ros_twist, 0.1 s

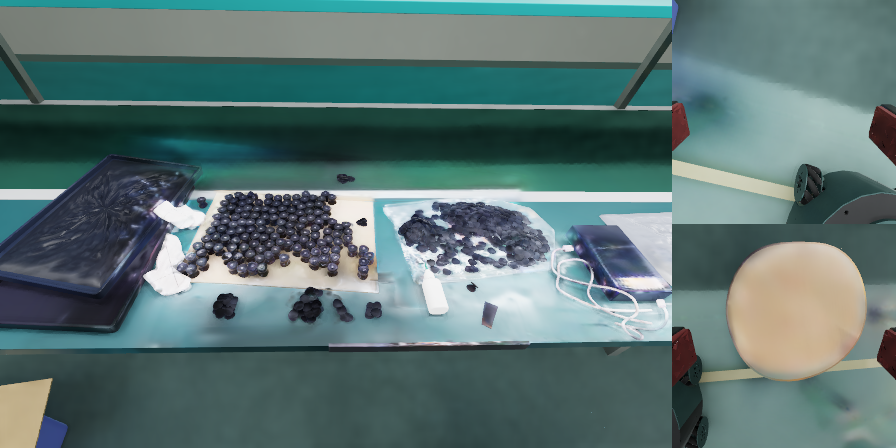R 389 -574 41, 27 -11 -95, -3 -99 11, 86. L 326 425 -103, 47 1 -88, 26 -96 13, 86. Base. Head 0 46. Camera 428 1 583, 70 -2 -72, -1 -100 2

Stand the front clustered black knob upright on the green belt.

right_twist: {linear: {x: 0.207, y: 0.070, z: 0.134}, angular: {x: 0.08, y: -0.11, z: 0.27}}
right_gripper: {position: 0.086}
left_twist: {linear: {x: 0.000, y: 0.000, z: 0.000}, angular: {x: 0.00, y: 0.00, z: 0.00}}
left_gripper: {position: 0.086}
cmd_vel: {linear: {x: 0.000, y: 0.000}, angular: {z: 0.00}}
head: {pan: 0.00, tilt: 0.00}
